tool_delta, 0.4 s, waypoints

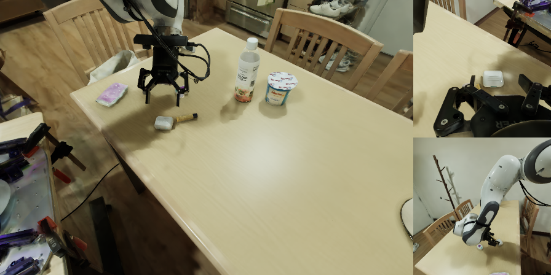R -129 452 484, -7 66 -75, -100 0 9, 88. Camera 516, 0 78 63, 100 0 0

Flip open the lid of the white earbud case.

R483499539499499501489
